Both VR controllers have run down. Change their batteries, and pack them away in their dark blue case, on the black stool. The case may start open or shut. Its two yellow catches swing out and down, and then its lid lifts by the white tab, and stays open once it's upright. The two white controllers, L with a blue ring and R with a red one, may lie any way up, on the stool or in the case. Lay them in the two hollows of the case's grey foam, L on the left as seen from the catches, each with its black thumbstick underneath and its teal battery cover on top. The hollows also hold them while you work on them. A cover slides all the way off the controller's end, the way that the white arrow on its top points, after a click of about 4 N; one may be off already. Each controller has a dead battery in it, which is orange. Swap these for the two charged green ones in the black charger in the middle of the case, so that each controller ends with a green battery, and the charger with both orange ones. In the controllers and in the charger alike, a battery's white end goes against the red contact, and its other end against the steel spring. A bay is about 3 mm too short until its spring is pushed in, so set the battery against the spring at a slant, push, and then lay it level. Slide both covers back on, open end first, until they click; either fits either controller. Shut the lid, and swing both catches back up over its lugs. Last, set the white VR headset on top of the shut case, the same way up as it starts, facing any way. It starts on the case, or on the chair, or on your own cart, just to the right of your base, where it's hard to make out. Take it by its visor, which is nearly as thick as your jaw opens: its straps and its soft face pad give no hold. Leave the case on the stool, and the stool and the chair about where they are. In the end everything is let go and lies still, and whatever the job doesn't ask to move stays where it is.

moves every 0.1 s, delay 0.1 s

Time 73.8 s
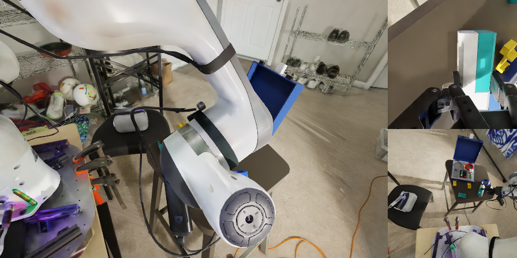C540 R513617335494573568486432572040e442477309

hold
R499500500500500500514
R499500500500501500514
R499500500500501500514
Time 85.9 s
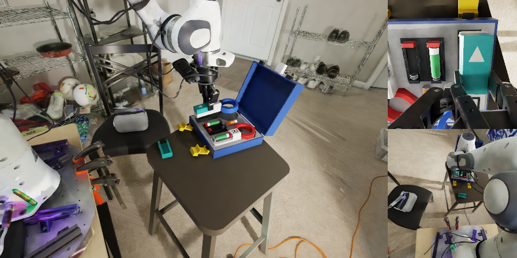C540 R517604408509600500462504592036e434473350

R507504502504498499490e501502504
R507502501503498499490e500501504
R507503501503499499490
R506503501503499498490
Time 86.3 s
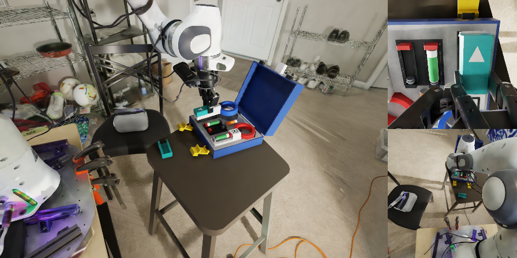C540 R517607408509600501462503592036e435474351

R506502501503499498490
R506500501503499499490
R506498500502499499490
R506496500
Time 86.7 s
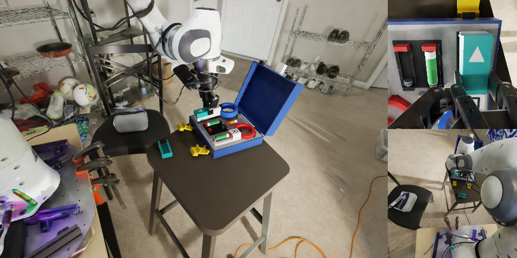C540 R518609409509600501462503592036e436475351

R506496500502499499490
R505495500502499499490
R505495500502499499490
R505495500502499498490
